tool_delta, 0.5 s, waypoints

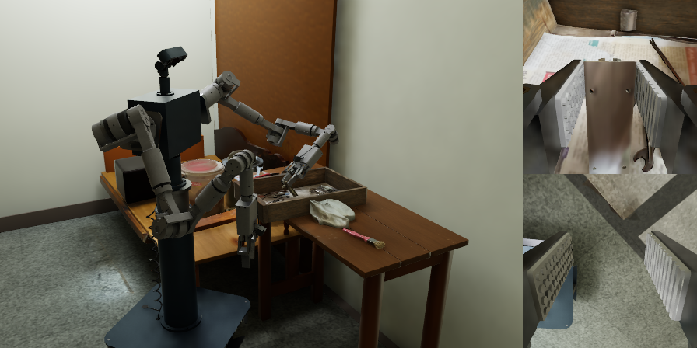R -39 748 1290, 2 100 -1, -24 0 -97, 48. L 113 748 1951, -62 58 -53, -61 6 79, 31. Camera 846, 0 34 94, 100 0 0

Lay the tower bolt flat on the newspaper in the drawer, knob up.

R500500500499500494502 L505499497500502501489
